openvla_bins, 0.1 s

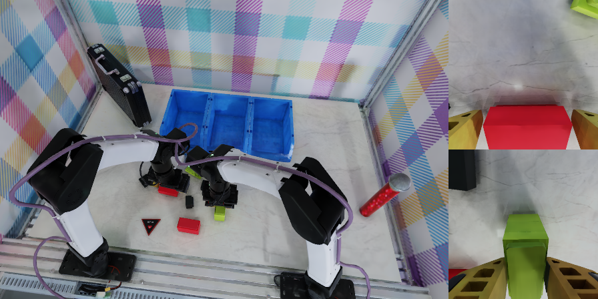R -11 171 832, 0 58 81, 99 8 -6, 31. L -182 125 898, -1 57 82, 97 19 -12, 80. Camera 833, 2 -57 -82

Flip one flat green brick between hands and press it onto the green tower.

128 128 128 127 127 128 64 128 128 128 128 128 128 215
